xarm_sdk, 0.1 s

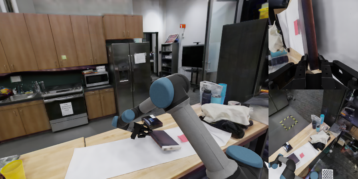R 276 465 60, 45 -74 -50, -26 42 -87, 19. Camera -549 255 677, 89 34 -30, 34 -94 -6
arm.set_servo_cartesian([275.5, 465.1, 59.6, -119.8, -0.3, -148.9])
arm.set_gripper_position(189)

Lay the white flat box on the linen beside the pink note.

arm.set_servo_cartesian([274.9, 468.2, 47.6, -119.8, -0.2, -149.1])
arm.set_gripper_position(2)
